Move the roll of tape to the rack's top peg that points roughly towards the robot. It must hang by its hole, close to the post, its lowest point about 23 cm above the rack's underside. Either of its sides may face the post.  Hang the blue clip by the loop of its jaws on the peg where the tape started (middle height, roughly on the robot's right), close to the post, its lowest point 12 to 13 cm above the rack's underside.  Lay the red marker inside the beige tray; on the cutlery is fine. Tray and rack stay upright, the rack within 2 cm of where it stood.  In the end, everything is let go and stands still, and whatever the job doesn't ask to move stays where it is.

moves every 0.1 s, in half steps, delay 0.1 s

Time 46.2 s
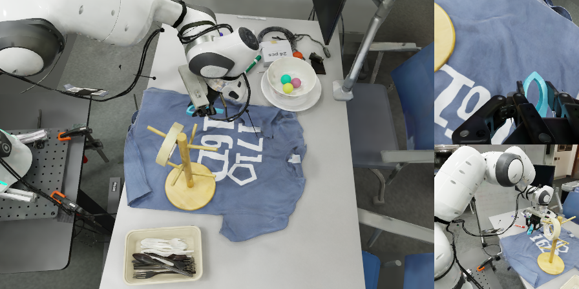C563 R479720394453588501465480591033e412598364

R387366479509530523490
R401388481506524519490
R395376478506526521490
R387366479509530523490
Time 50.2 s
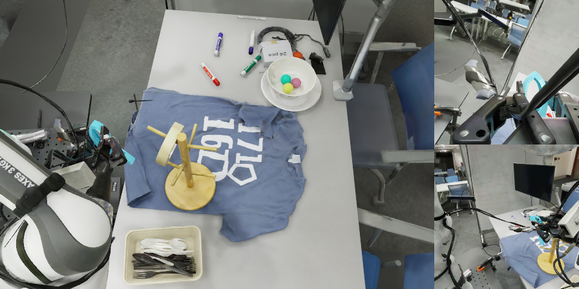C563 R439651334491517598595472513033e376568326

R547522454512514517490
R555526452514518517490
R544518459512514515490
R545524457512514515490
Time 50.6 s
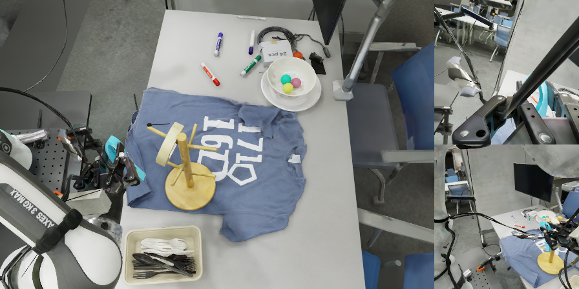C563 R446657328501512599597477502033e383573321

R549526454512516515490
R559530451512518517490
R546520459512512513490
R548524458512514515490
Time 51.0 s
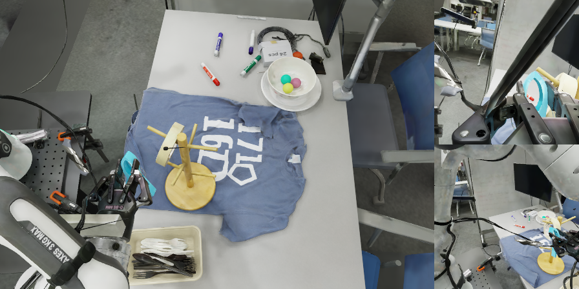C563 R454664322511508599598483490033e389579316

R551526456512514515490
R557528453512516515490
R548522460510512513490
R542518465509510511490
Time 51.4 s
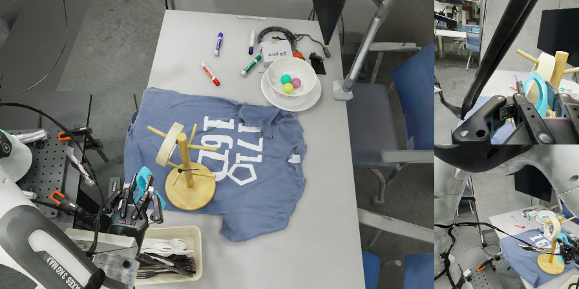C563 R461672316521505598597490480033e394586312

R539512471509508511490
R535506474509508509490
R532502478507506507490
R526498483507504505490
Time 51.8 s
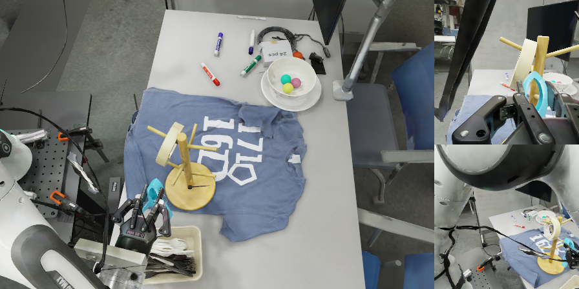C563 R466677312527503596596495473033e397591309

R522492485507502505490
R521488490507502505490
R519488490507502505490
R517488490506502503490
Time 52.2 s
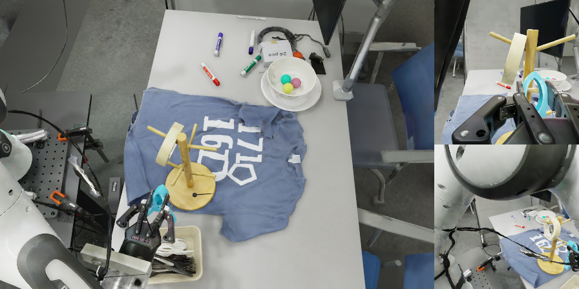C563 R469679310530502595595498470033e398594307

R517488490506500503490
R513484492
R510482497
R508478499
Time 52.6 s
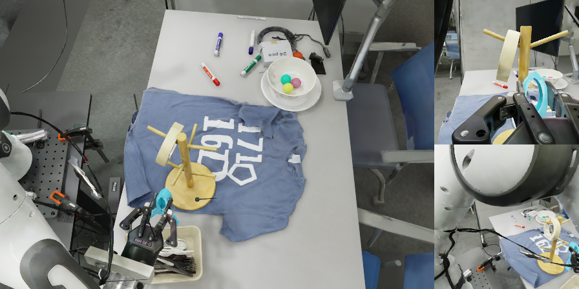C563 R471681309532501595595499468033e399595307

R506476501
R504474502
R504474502
R502476502
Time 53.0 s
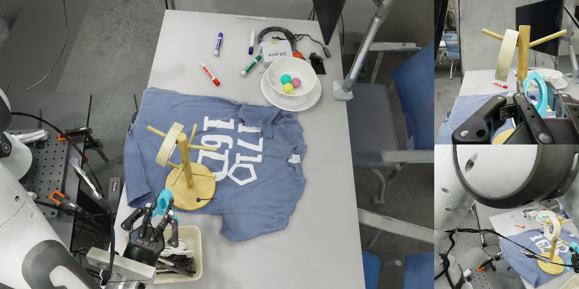C563 R471681309532501595595499468033e399596306

R498478502
R494482503
R492486503
R492492503
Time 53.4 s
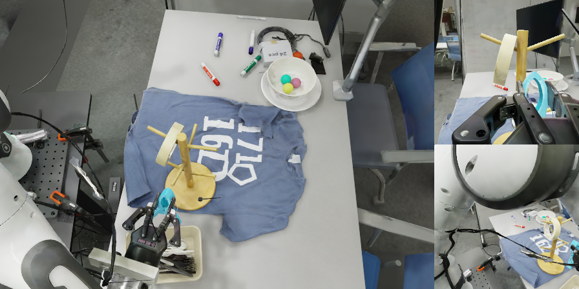C563 R472679308531500595595500469033e399596306

R494494503
R496496502
R496498502
R496500502
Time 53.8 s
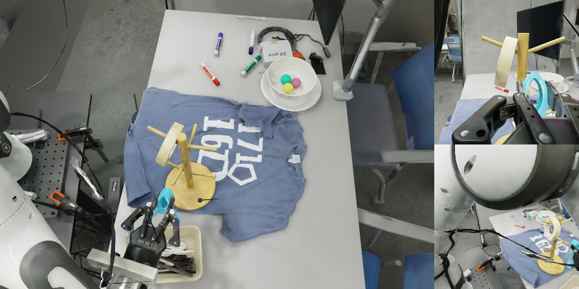C563 R472678308531499595595500469033e399596306

R496500502
R496502502
R496502502
R496502502
R496502502
hold
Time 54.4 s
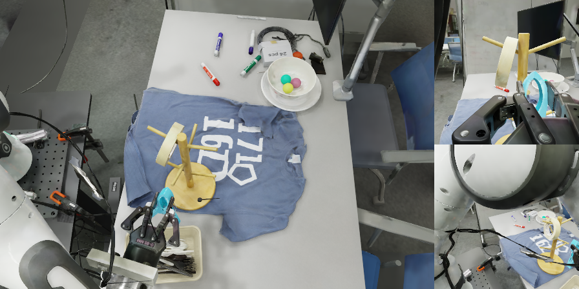C563 R471678308530500595595500470033e398595306

hold
hold
hold
hold
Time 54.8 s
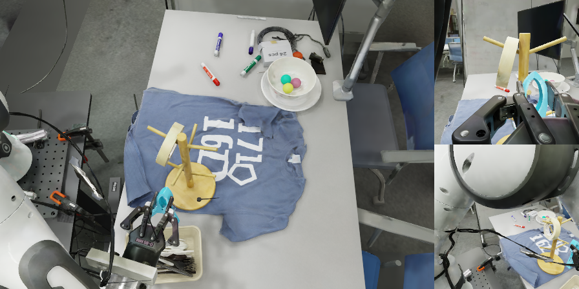C563 R471678309530499595595500470033e398595306

hold
R505502511498502500490
R508504521
R511508529
R514514531
R516520532
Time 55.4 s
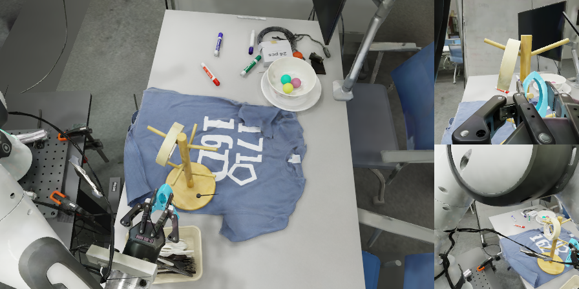C563 R471677312530499595595501470033e398594307

R518524534
R523530542496504498490
R526534551496504498490
R531540559496504496490
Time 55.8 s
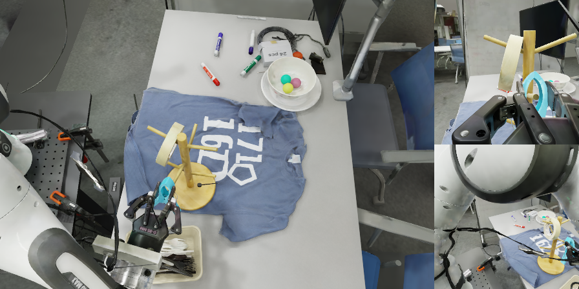C563 R472680317529499596596502471033e399594309

R531540559496506496490
R528540553496506496490
R525538545496506496490
R522536536496506496490
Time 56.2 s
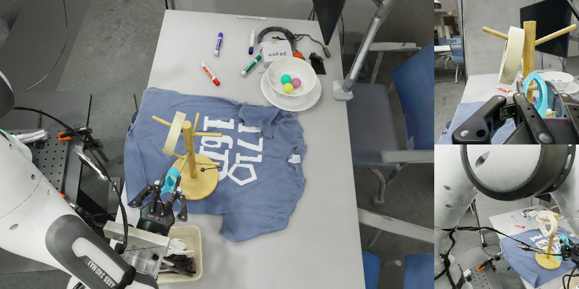C563 R475684325529499596596503471033e401594311

R521532528496506496490
R521532524496506496490
R520528518495506494490
R519526512495506494490
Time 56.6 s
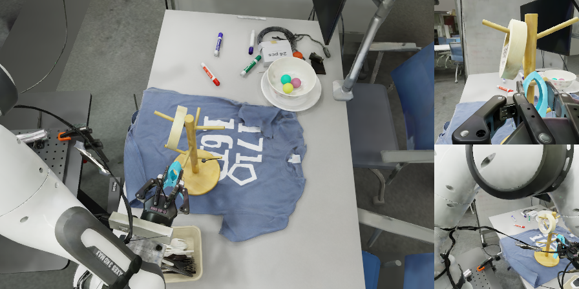C563 R475686329529500596596503471033e402594312

R519526510497506494490
R519528510498506496490
R521530512498506496490
R521528510498504496490
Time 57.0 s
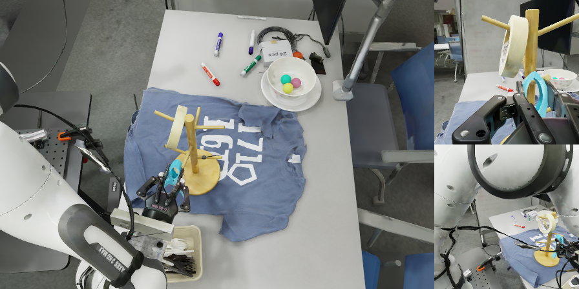C563 R476688331529500596596503471033e402594313

R519524506497504494490
R518522502497504494490
R518520498497506494490
R518520498497506494490
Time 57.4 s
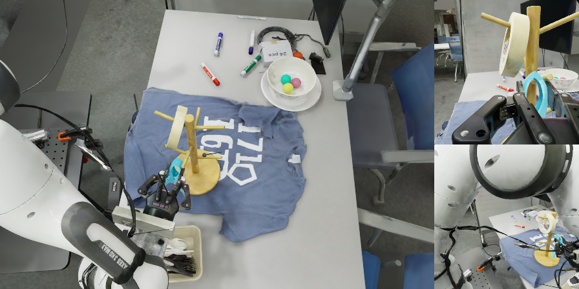C563 R476688332529501596596503471033e402594313

R518520498497506494490
R514520498
R510516499
R506510497
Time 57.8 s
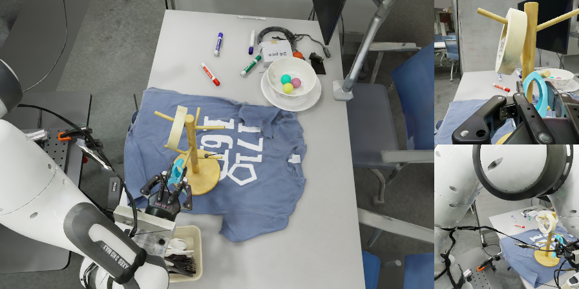C563 R478690332531500595595500469033e403595313

R504504496
R503500494
R501498494
R502496496
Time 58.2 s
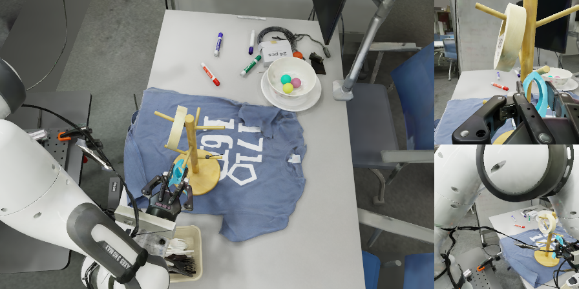C563 R478691332532501595595500468033e404596313

hold
hold
hold
hold
R498498500502498502516
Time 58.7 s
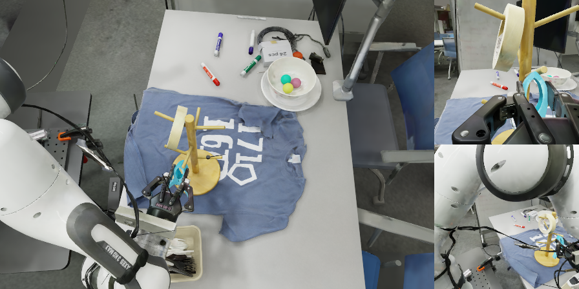C563 R478691331532501595595499468033e404596313

R498498500502498502516
R498498500502498502516
R498498500502498502509
hold
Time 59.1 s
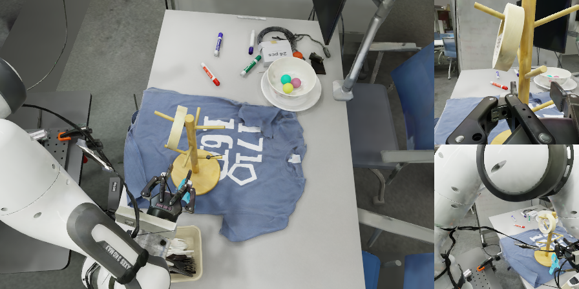C563 R479691331532501595595499468049e404596313

R496498500
hold
hold
hold
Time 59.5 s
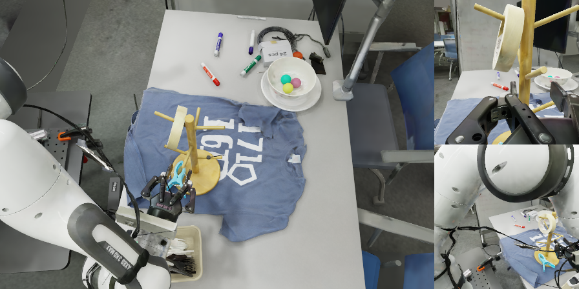C563 R478691331531501595595500469049e404596313

hold
hold
R491500471
R481500442
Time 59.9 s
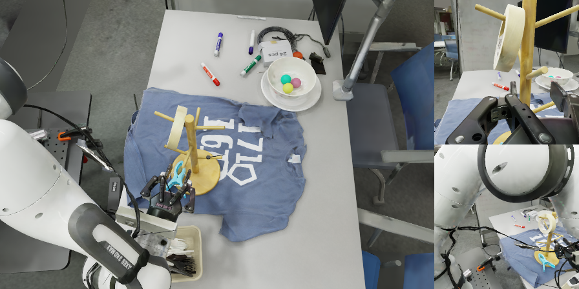C563 R478691331531501595595500469049e404597312

R472498415
R477498424
R466500427498502500500
R454502435496498498500
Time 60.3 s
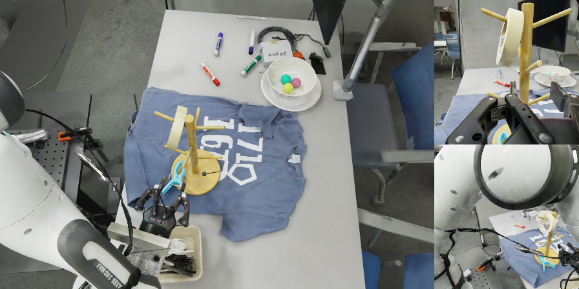C563 R474691320531501595595500469049e402598309

R458502450494498499500
R445502474489496495500
R429504498483494494500
R421502515481492492500
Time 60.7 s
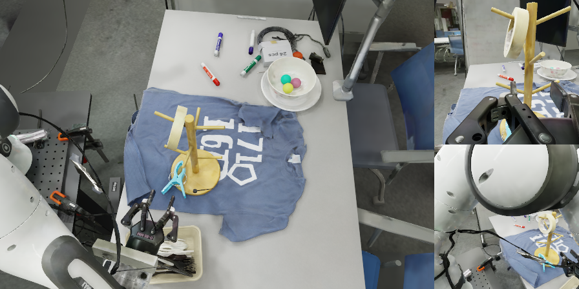C563 R466692313528506596596501472049e400597307

R411496532479492490500
R408494543475494491500
R405496551471496491500
R429494546475498491500
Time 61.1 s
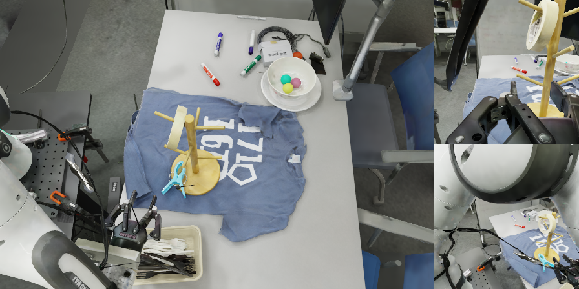C563 R453693316522512597598498478049e398592309

R430496556473498491500
R429500564471496489500
R427504567469494489500
R431506580469494489500
